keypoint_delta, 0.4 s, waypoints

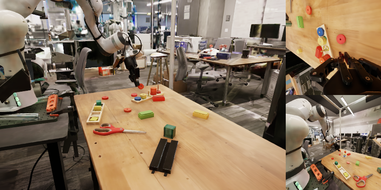R -35 332 1128, 28 80 -53, -36 60 71, 9. Camera 389, 0 34 94, 100 0 0

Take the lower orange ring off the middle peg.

R504523508505480483513474468
